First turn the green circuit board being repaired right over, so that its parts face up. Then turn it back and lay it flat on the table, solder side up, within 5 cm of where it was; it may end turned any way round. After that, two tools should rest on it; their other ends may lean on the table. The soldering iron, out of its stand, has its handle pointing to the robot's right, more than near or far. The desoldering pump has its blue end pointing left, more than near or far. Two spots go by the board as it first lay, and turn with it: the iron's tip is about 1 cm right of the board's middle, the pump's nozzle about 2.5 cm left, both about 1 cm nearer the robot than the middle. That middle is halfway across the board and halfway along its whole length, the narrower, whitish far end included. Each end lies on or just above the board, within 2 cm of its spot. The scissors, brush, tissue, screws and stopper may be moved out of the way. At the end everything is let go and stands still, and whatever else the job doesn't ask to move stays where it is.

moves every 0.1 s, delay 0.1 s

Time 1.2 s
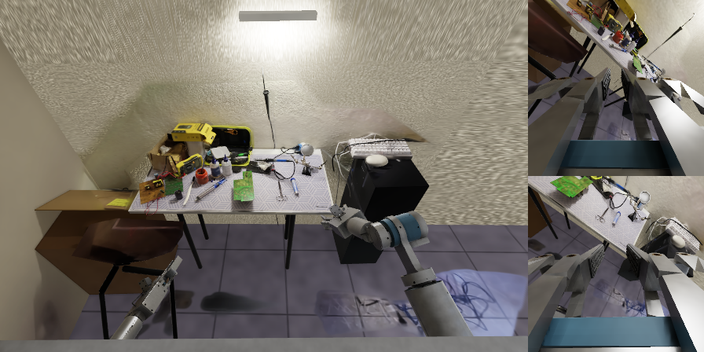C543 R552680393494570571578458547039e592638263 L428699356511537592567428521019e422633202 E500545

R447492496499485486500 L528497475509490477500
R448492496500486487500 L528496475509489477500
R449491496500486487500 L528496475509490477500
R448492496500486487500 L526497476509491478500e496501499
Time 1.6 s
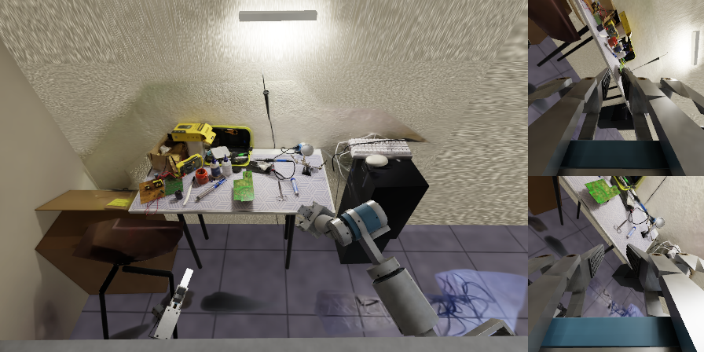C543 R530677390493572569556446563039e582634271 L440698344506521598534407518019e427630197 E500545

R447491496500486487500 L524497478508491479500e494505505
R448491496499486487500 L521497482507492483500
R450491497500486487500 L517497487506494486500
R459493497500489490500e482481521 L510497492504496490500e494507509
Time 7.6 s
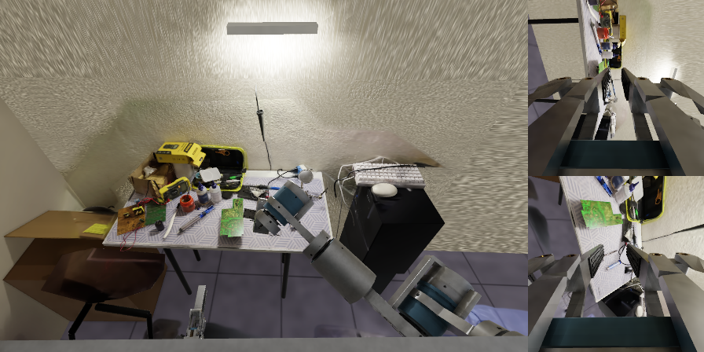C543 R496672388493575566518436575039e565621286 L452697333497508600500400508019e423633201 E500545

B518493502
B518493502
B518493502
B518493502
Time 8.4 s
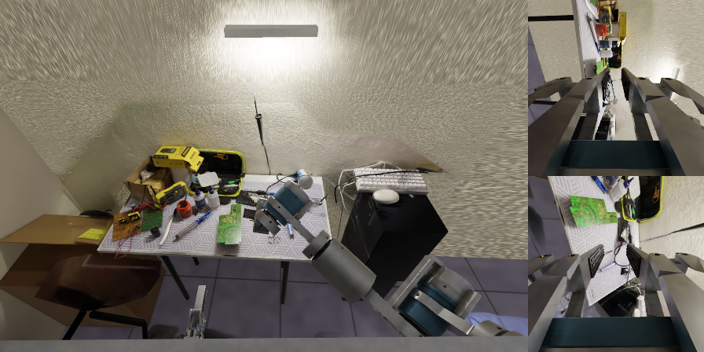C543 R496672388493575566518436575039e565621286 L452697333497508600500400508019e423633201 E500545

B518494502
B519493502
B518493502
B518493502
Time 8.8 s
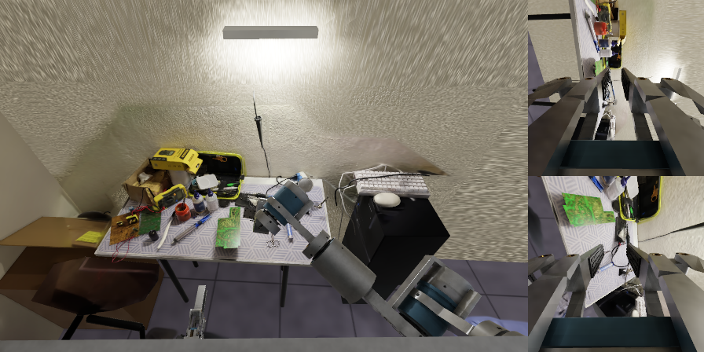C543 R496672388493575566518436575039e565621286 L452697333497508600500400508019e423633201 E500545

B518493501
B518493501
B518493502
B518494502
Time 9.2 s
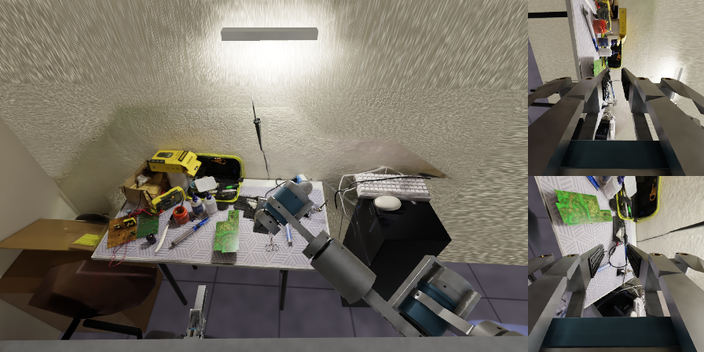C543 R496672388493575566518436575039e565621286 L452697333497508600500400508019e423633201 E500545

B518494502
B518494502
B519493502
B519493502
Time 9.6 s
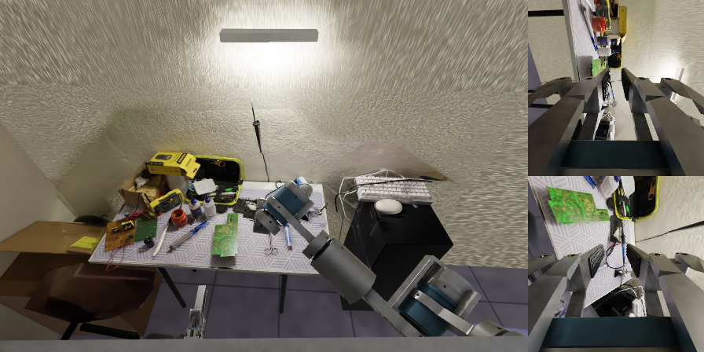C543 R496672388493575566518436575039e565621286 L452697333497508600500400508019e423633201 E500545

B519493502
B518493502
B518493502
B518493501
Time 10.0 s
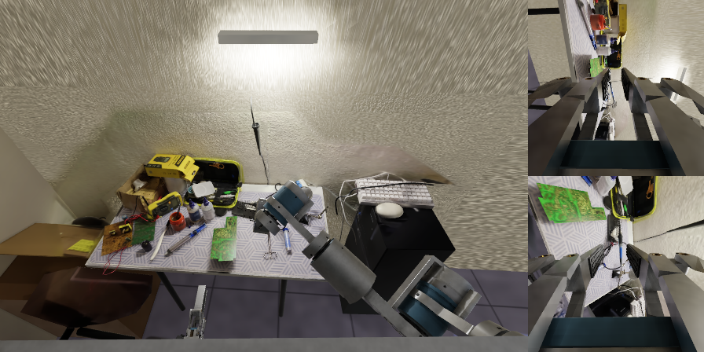C543 R496672388493575566518436575039e565621286 L452697333497508600500400508019e423633201 E500545

B518494501
B518494502
B518494502
B518493502
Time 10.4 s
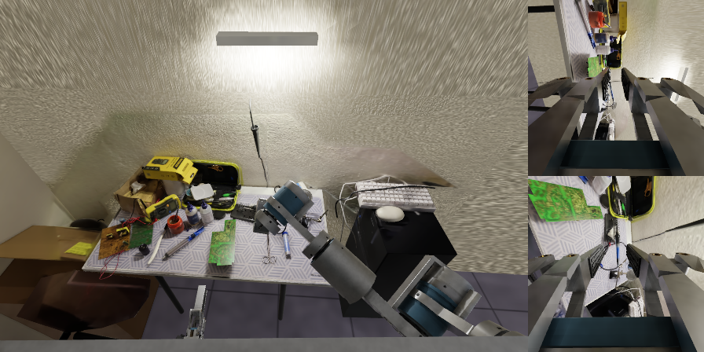C543 R496672388493575566518436575039e565621286 L452697333497508600500400508019e423633201 E500545

B518493502
B518493502
B518493502
B518493502
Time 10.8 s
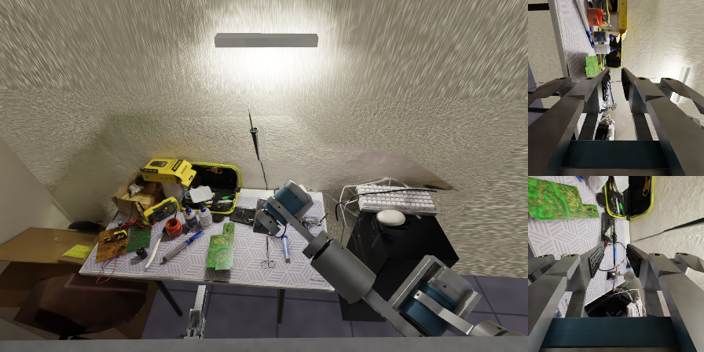C543 R496672388493575566518436575039e565621286 L452697333497508600500400508019e423633201 E500545

B518493501
B518493501
B518494502
B518494502
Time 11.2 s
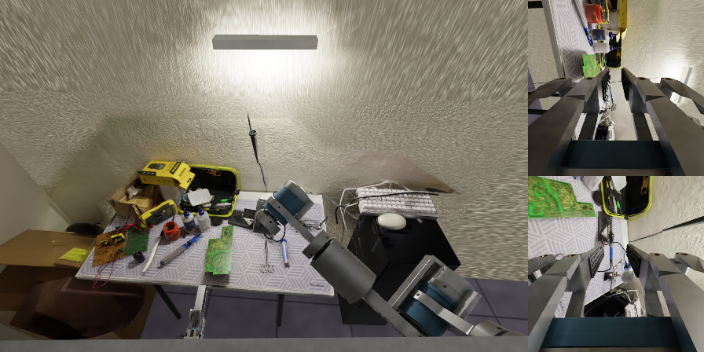C543 R496672388493575566518436575039e565621286 L452697333497508600500400508019e423633201 E500545

B518494502
B518493502
B518493502
B519493502
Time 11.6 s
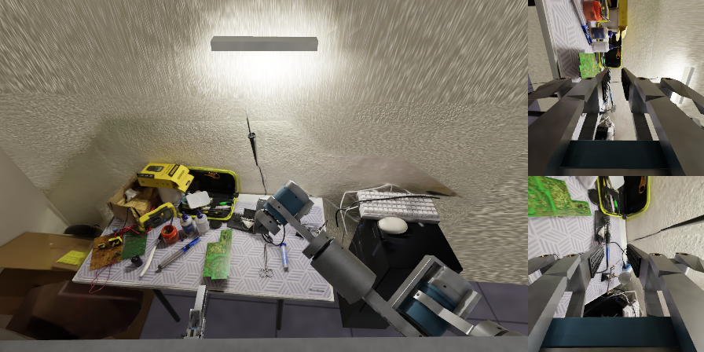C543 R496672388493575566518436575039e565621286 L452697333497508600500400508019e423633201 E500545

B519493502
B519493502
B513495501
B508497501
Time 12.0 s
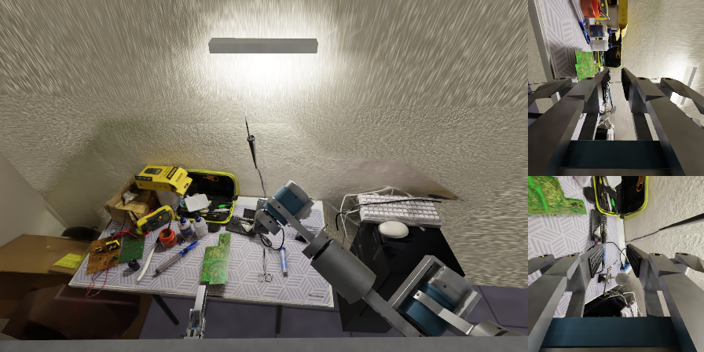C543 R496672388493575566518436575039e565621285 L452697333497508600500400508019e423633200 E500545

hold
hold
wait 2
R500507500e500507500 L500507500e500507501
R500514500e500514500 L500514500e500514501
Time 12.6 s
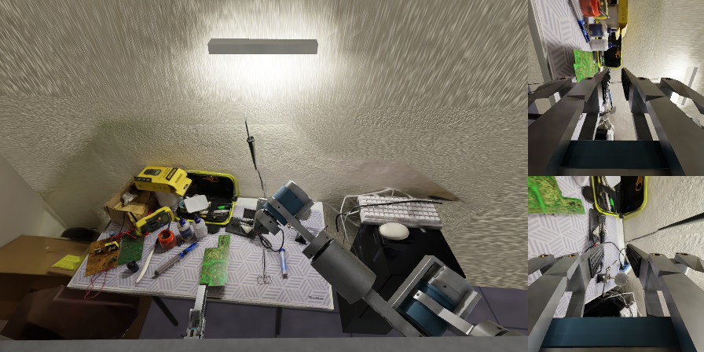C543 R496672388493575566518436575039e565622286 L452697334497508600500400508019e423634201 E500545

R500517500e500518500 L500518501e500518501
R500517500e500518500 L500518501e500518501
R500518500e500518500 L500518500e500518500
R500518500e500518500 L500517500e500517500
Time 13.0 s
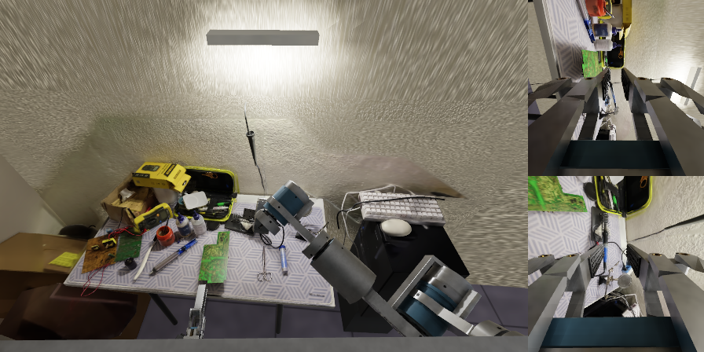C543 R496672388493575566518436575039e565621286 L452697334497508600500400508019e423633201 E500545

R500517500e500517500 L500517500e500517500
R500517500e500517500 L500518500e500517500
R500518500e500518500 L500518500e500518500
R500518500e500518500 L500517500e500518500
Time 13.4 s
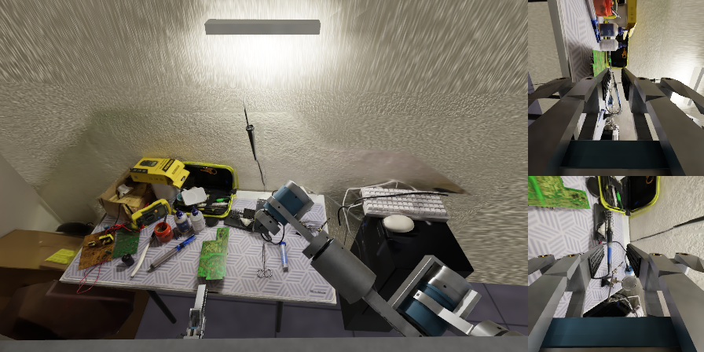C543 R496672388493575566518436575039e565621286 L452697334497508600500400508019e423633201 E500545

R500517500e500517500 L500517500e500517500
R500517500e500517500 L500518500e501517500
R500517500e500518500 L500518500e500518500
R499517500e500518500 L500517500e500518500
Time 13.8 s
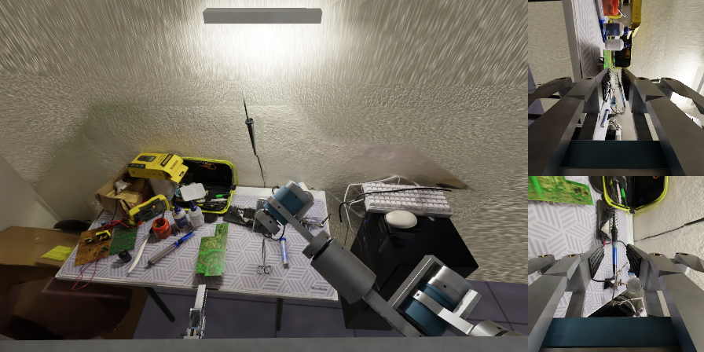C543 R496672388493575566517436575039e565620286 L452697334497508600500400508019e423632201 E500545

R499512500e500511500 L501511499e500511500
R500506500e501505500 L500505499e500505501
R500502500e501503500 L500503500e500503500
R500502500e500504500 L500503500e501504500
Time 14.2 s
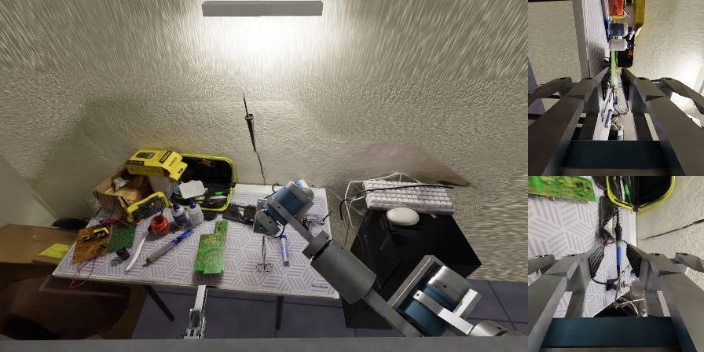C543 R496672388493575566517436575039e565621286 L452698334497508600500400508019e423633201 E500545

R500503500e500505500 L500503500e500504499
R500503500e500506501 L500503500e500505498
R500502500e500506501 L500502501e500505497
R500503500e500505500 L500503500e500504499
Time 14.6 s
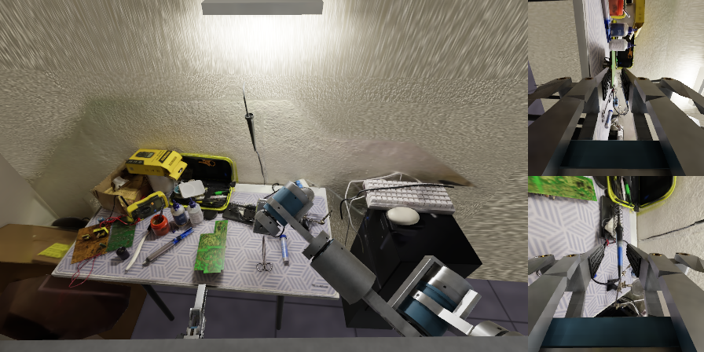C543 R496672387493575566517436575039e565621285 L451697334497508600500400508019e423633201 E500545

R500503500e501503500 L500503500e500503500
R500503500e501504501 L500503500e500504499
R500503500e500505500 L500502500e500504498
R500502500e500506500 L500502500e500505497
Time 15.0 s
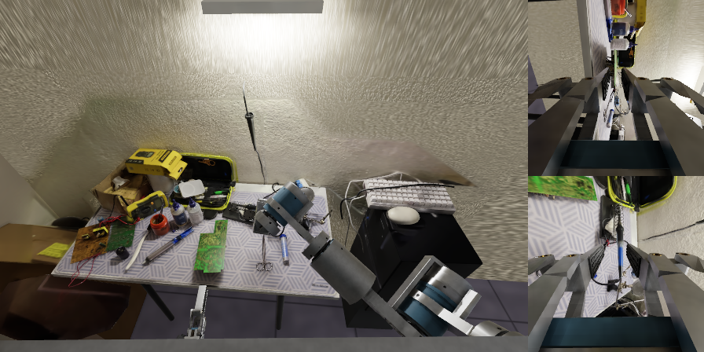C543 R496673388493575566517436575039e565621285 L452698334497508600500400508019e423634201 E500545

R500502500e500506501 L500503500e500506497
R500504501e501505501 L500504500e501505500
Re501502500 L500502500e501502500
Re500503500 Le500502499
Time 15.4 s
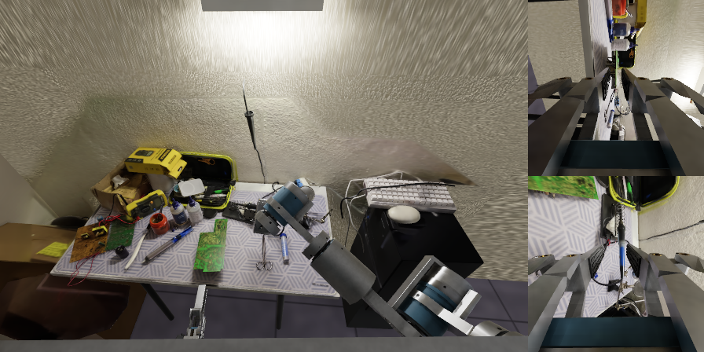C543 R497673388493575566517436575039e565621285 L452698334497508600500400508019e423633201 E500545

Re501503500 Le500502499
Re501502500 Le500502499
Re501502500 Le500502499
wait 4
L501501505
L501501510
L502501519
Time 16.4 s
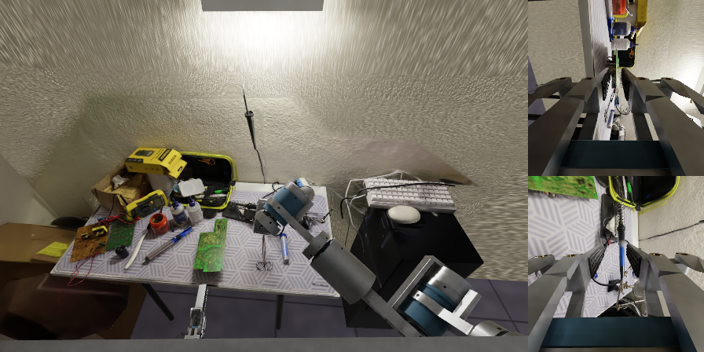C543 R496673388493575566517436575039e565621285 L452698336497508600500400508019e423634204 E500545

L503503525501500501500e493512525
L502502524e490512526
L501501522
L500501520
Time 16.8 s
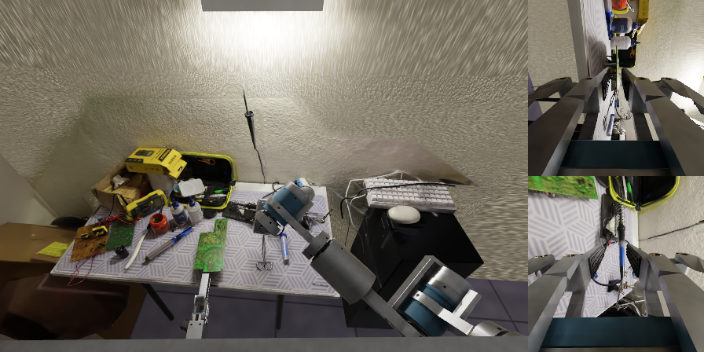C543 R496673388493575566517436575039e565621285 L453699346497507600500400507019e421637212 E500545

L500501518
L500501513e492506515
L500501510e489505513
L500501505500500500482
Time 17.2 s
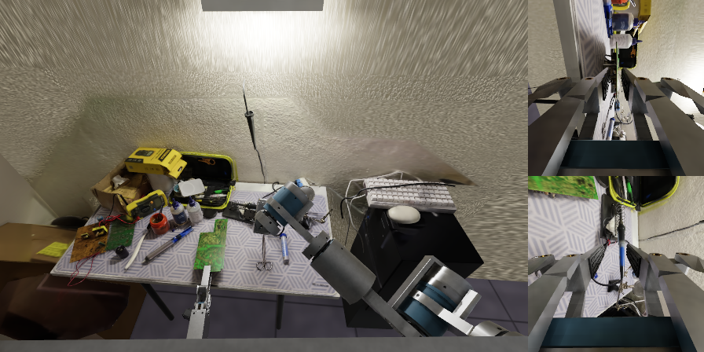C543 R496673388493575566517436575039e565621285 L453700352497507600500400507019e420639217 E500545

L500500501500500500482
L500501500500500500493
hold
hold
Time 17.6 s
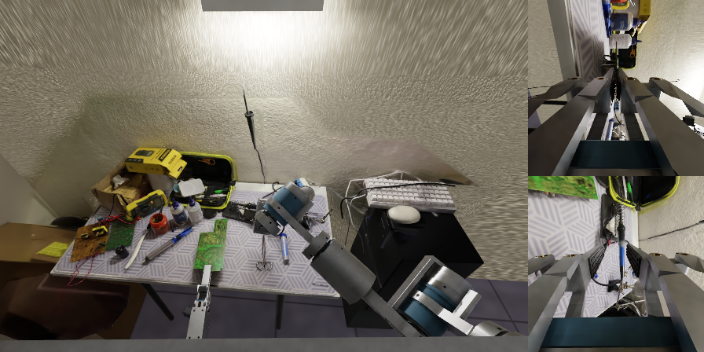C543 R496673388493575566517436575039e565621285 L453699352496507600500400507002e419640218 E500545

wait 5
L500495500
L500490500501500500499
L498483498503502506499
L497476496504504514499e481499487
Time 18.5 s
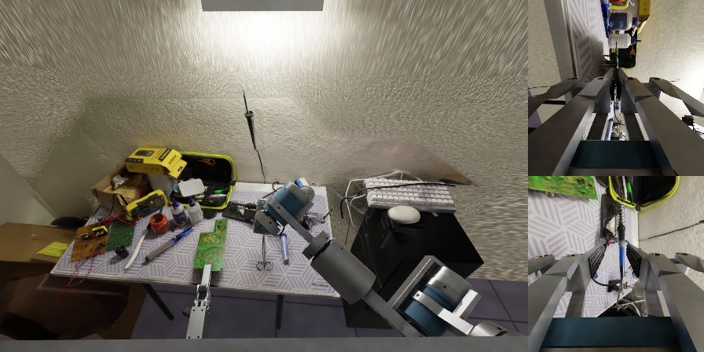C543 R496673388493575566517436575039e565621285 L452695352498506600505400506002e417639215 E500545

L495475493503507527499e476497480
L493476491503509539499
L494484492503508543499
L495491494503505545499
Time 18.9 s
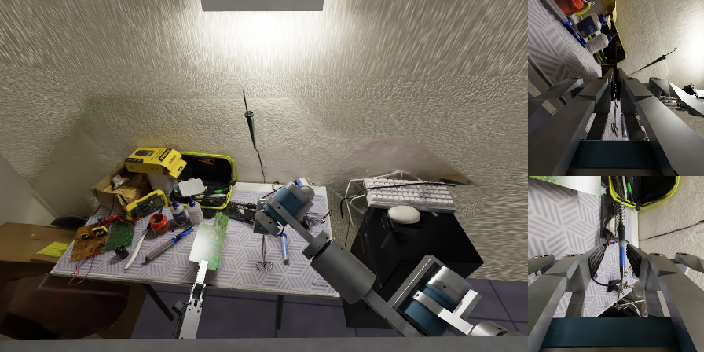C543 R496673388493575566517436575039e565621285 L451686349508503600558418498002e412637207 E500545

L497495496504503545499
L498497497504503544499
L499498498505502545499
L499499498505502546499
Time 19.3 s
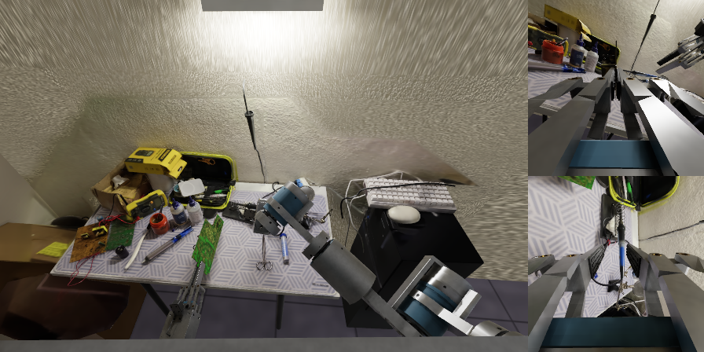C543 R496673388493575566517436575039e565621285 L450684347511503599597478490002e415634201 E500545

L499498499504502545499
L499498500505502544499e512496495
L500499499506502545499e510498498
L500499500506501546499
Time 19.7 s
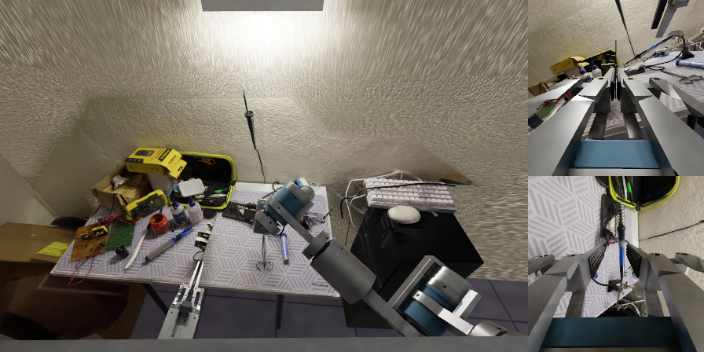C543 R497673388493575566517436575039e565621285 L450684347512504599587548488002e423632199 E500545

L500499500506501547499
L500499500505501546499
L500499500505501543499e508498500
L501499501505502541499e503500501
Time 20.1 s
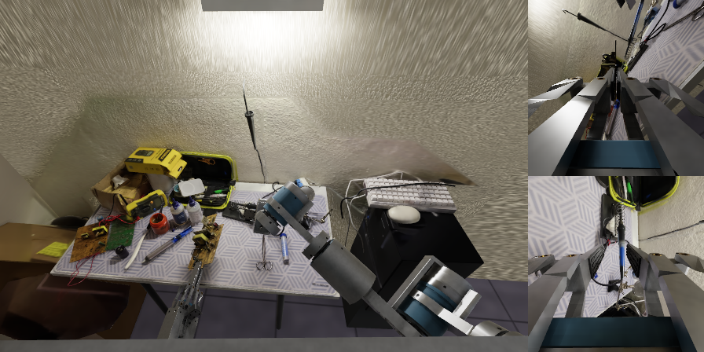C543 R497673388493575566517436575039e565621285 L450684347510504599531595493002e430630198 E500545

L500499500504501529499
L500499500503501518499
L500499501501500508499e496501500
Le495501499
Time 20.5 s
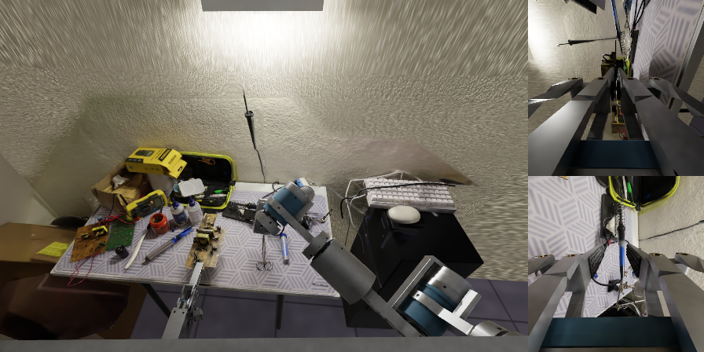C543 R497673388493575566517436575039e565621285 L450685347511504599499600496002e431629199 E500545

hold
hold
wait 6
L500500500499500492499
L500500500498500484499
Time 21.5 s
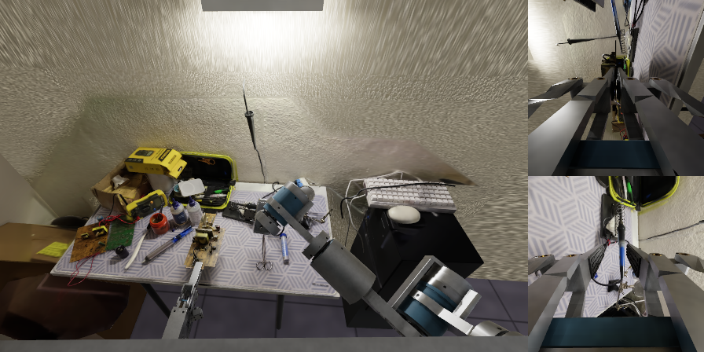C543 R497673388493575566517436575039e565621285 L450684347511504599505600495002e428630199 E500545

L500500499497499471499
L499501499496499459499e471508502
L499501500495499457499e468508503
L500500500495499458499
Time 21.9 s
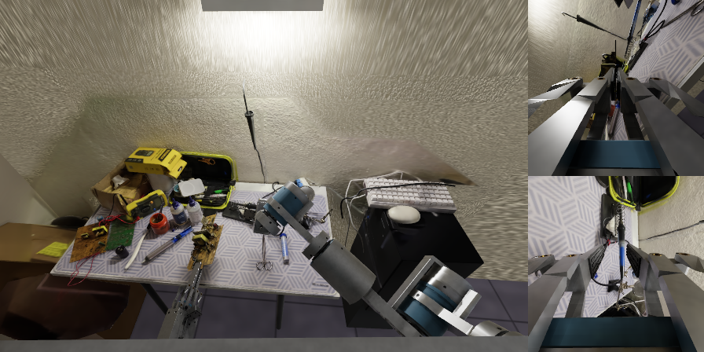C543 R497673388493575566517436575039e565621285 L450684347511504599558581490002e420632199 E500545

L500500500495499457499
L499501500495499456499
L499502500495498456499
L500502501495498456499
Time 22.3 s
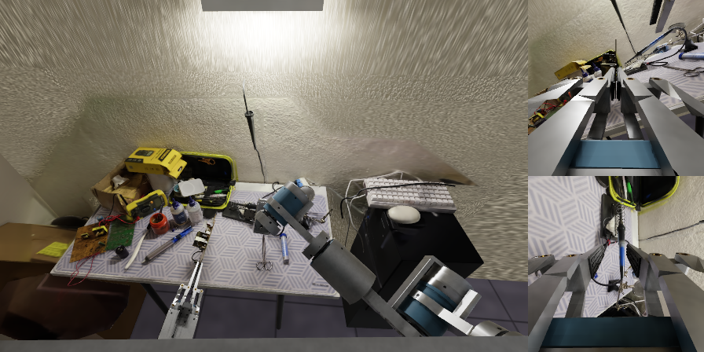C543 R497673388493575566517436575039e565621285 L449684347511504599597524489002e410634201 E500545

L500503501495499457499
L500504501495499458499
L500505502495499457499
L500505502495499456499
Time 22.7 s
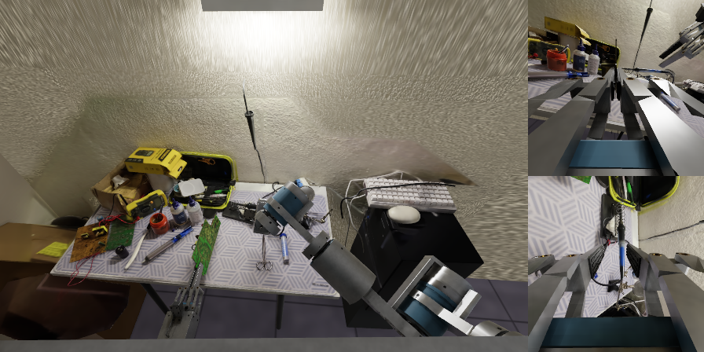C543 R496673388493575566517436575039e565621285 L449686347511504599589455492002e403636206 E500545

L500506503495498457499
L500508503495498457499
L500512506495499457499
L501516508494499457499e498505519
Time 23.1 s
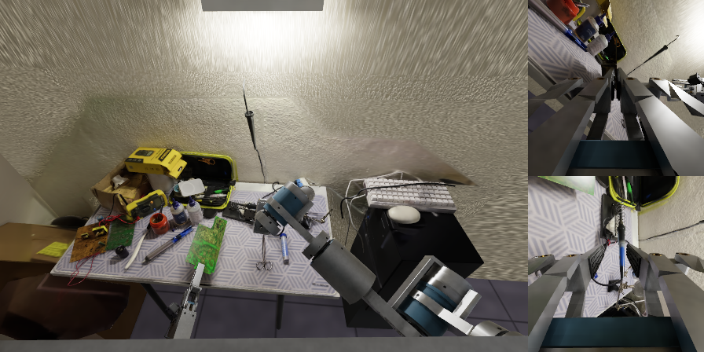C543 R496673388493575566517436575039e565621285 L449690349511504599539408500002e398638214 E500545

L502518508495499467499e504505517
L503519507497499477499
L502516506499499488499
L502512504
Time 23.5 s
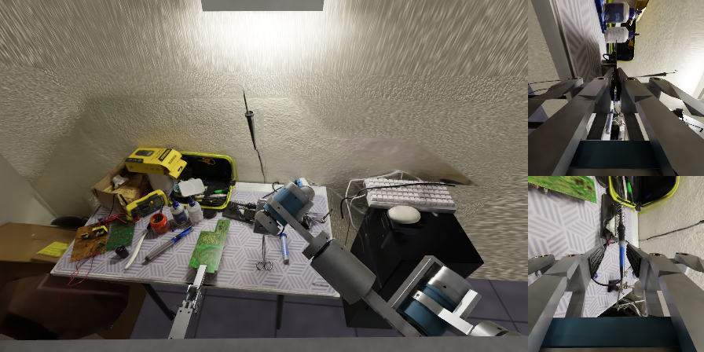C543 R496673388493575566517436575039e565621285 L449698351511505599502400505002e398640221 E500545

L502507502
L501504501
L500502500500500500514
L500501500499500500514
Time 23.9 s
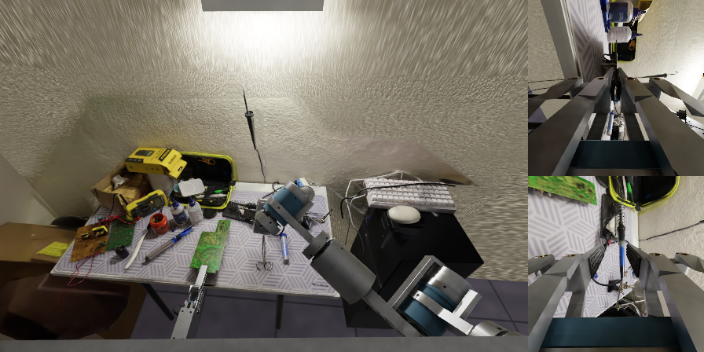C543 R496673388493575566517436575039e565621285 L450699352510505599501400504004e400641224 E500545

L500501500499500500511
hold
hold
hold
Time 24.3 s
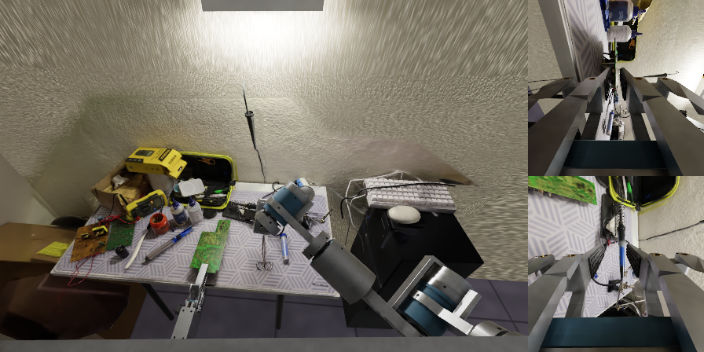C543 R496673388493575566517436575039e565621285 L450699352511505599501400505014e399641223 E500545

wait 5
L500500495
L499499489499500500500
L498497480497502502500
L496494474496504503500
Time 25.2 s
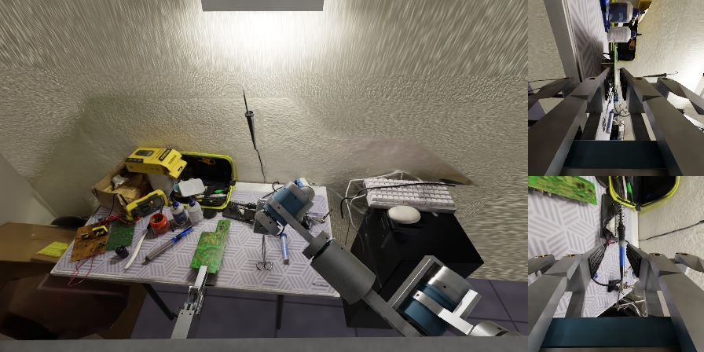C543 R496673388493575566517436575039e565621285 L450698348512507599503400507014e395639219 E500545

L492486482496510509500
L490477493497515516500
L488472499497518519500
L487471501496521520500
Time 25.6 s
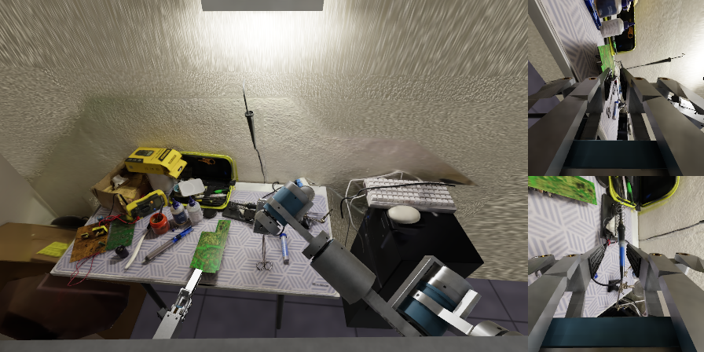C543 R496673388493575566517436575039e565621285 L446688344529517594526404509014e382632208 E500545

L485478506496521520524
L484487509495520520524e529499476
L482493514494520520515e538512493
L480500516494521523500e505513526
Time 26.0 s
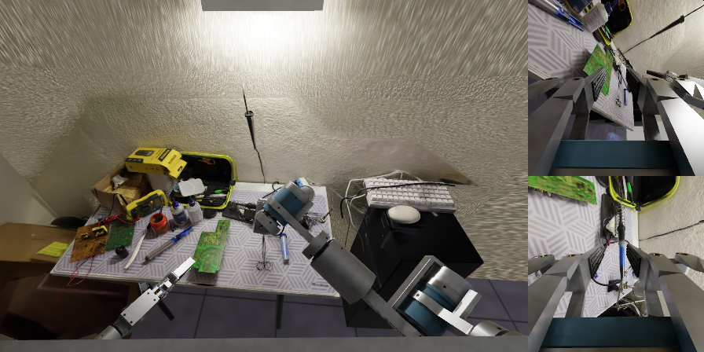C543 R497673388493575566517436575038e565621285 L440682347550536579556417502036e375628206 E500545

L479497519495520522500
L480497519496520522500
L479496520496521522500
L479496521495521522500
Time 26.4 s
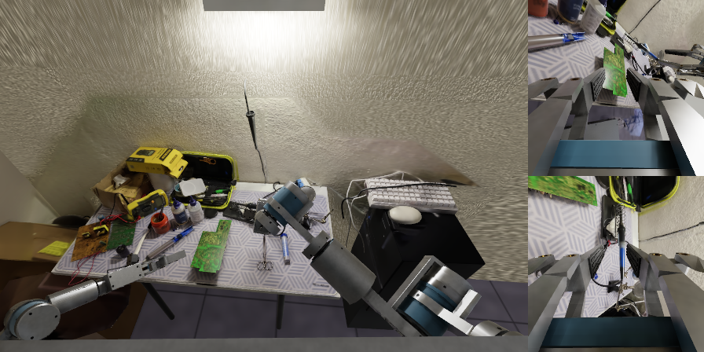C543 R497673388493575566517436575039e565621285 L431681355556559559578439486037e365627226 E500545

L479499521496520522500
L479502521496520522500
L477506521495520522500
L477507523495520522500
